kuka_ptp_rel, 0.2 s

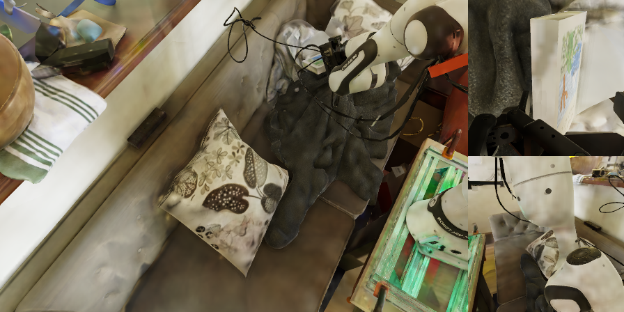R joints -38 60 -5 -105 2 202 82, 523 -505 222, 41 -45 -80, 70 -40 59, 87. Camera 340 496 1188, 25 -37 -89, -83 -55 0

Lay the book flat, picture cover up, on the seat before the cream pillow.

PTP_REL {A1 -0.03, A2 2.02, A3 0.07, A4 2.98, A5 0.17, A6 -1.27, A7 -0.11}
GRIP(87.2)
